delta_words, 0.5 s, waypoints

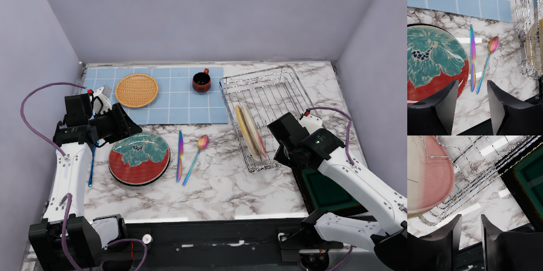R 257 782 379, 18 83 53, 90 7 -43, 24. L -217 750 458, 42 63 66, 83 -56 1, 40. Camera 953, 1 86 50, 100 -1 0

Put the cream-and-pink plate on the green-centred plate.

R left 36 up 22 away 15 tipaway 19 ccw 21 tipright 7 close 1 L right 0 tipaway 0 open 1
